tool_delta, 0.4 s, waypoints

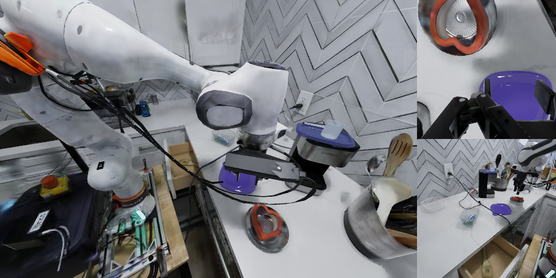R 123 371 287, 6 100 3, -95 5 31, 55. Camera 515, -1 57 82, 100 2 0

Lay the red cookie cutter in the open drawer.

R585455503493504447499
